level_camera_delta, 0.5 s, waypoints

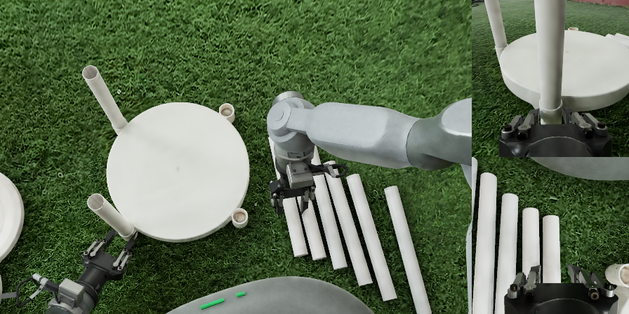R 121 1210 269, 6 94 -33, -98 0 -18, 43. L -237 1223 229, 33 53 78, 92 0 -39, 35. Camera 1248, 0 95 31, 100 0 0

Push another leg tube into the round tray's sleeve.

R500516499500500499499 L500500500500499501465
